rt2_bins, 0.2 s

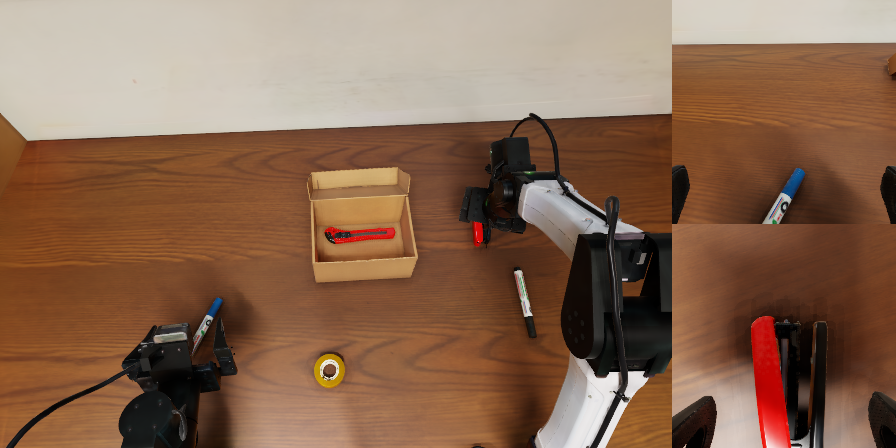R 476 -279 40, 36 -10 -93, -27 -96 0, 73. L 232 271 149, 96 11 -27, 9 -99 -8, 93. Camera 43 31 792, 50 0 -87, -4 -100 -2

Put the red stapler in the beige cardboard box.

0 128 128 129 128 127 128 54 128 128 128 128 128 128 2
